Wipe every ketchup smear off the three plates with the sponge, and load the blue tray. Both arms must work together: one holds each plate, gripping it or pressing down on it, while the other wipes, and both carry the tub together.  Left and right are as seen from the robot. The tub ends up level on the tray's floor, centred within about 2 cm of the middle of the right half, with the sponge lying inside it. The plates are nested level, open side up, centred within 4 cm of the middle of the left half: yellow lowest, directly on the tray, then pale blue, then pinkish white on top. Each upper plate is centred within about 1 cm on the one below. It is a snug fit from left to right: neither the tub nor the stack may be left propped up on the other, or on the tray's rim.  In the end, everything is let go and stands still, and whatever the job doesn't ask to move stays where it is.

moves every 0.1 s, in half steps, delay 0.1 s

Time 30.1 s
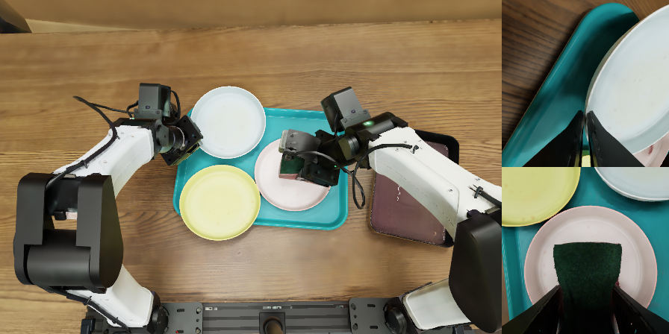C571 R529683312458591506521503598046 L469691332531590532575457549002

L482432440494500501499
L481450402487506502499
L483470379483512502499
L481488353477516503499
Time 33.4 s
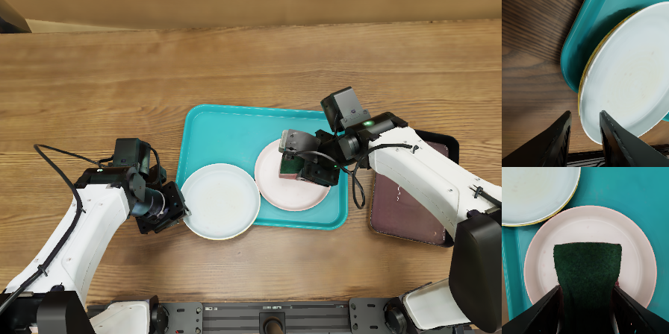C571 R529683312458591506521503598045 L464686286532595501583472547025

hold
L497504499
L494480510504498503500
L490458521511498504500
L488444521510498502500
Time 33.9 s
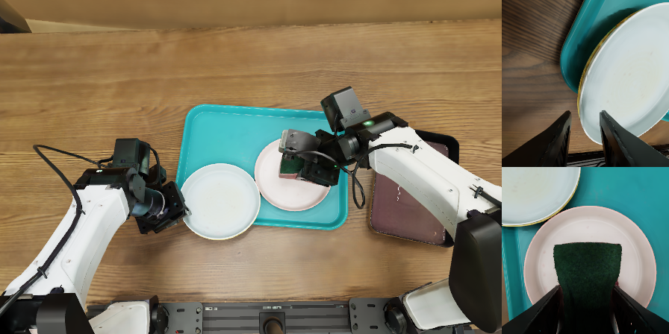C571 R529683312458591506521503598045 L464686286532595502583471547026

L486436522508498503500
L487442515506506504500
L490448512507512505500
L495450512513534509500
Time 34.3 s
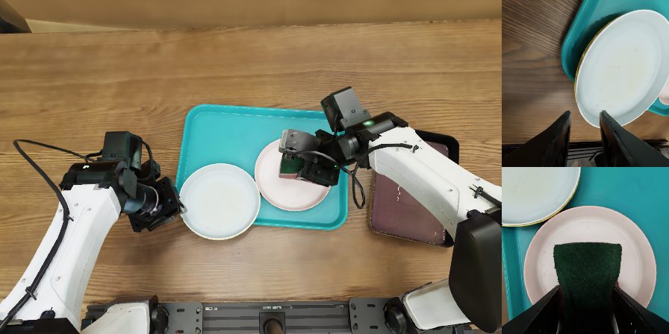C571 R529683312458591506521503598045 L463678287531595503584471547026

L501448511520552513500
L515458513525570519500
L529468513528580522500
L546492504525586523500
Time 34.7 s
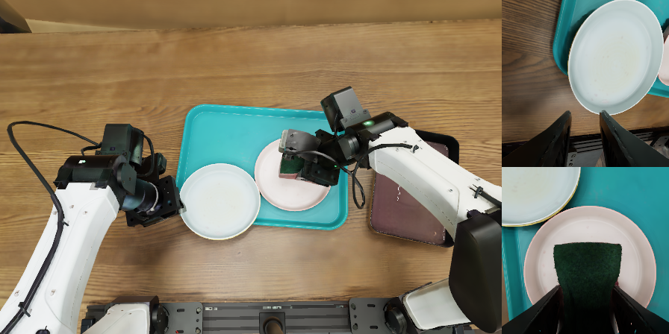C571 R529683312458591506521503598045 L465672286528596502593472523026

L555512495521586525500
L562522499521586525500
L560528499520584526500
L560524504522584527500
